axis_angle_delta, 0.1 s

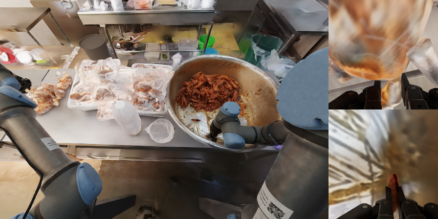R 416 -265 23, -7 2 -100, -98 20 7, 8. L 706 1045 75, 15 26 -95, -95 30 -7, 25. Camera 132 4 825, 51 3 -86, 3 -100 -2

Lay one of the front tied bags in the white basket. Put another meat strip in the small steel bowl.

right position: 0.0 0.0 2.5; rotation: 0.60 -0.80 -0.01 0.1; gripper: 0.0
left position: -0.1 0.0 1.7; rotation: -0.98 -0.04 0.19 0.1; gripper: 0.0
